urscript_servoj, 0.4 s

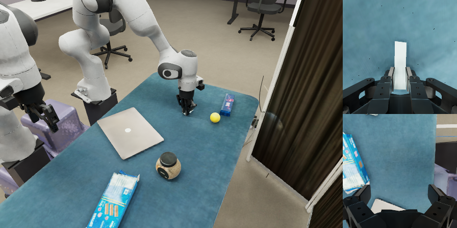R joints 0 -40 0 -153 1 113 45, 333 -242 302, 0 1 -100, -100 0 0, 85. L joints -15 28 23 -129 -23 153 -89, 524 352 20, 0 1 -100, 95 -32 0, 16. Camera 937 -493 782, -39 66 -64, 86 51 0
servoj([0.0073, -0.6979, 0.0040, -2.6699, 0.0140, 1.9669, 0.7929]) # right
rq_move(0) # right
servoj([-0.2533, 0.4818, 0.4027, -2.2533, -0.3956, 2.6672, -1.5605]) # left
rq_move(206) # left

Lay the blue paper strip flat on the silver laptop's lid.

servoj([-0.2942, 0.4084, 0.4544, -2.2689, -0.3374, 2.6105, -1.6025]) # left
rq_move(219) # left
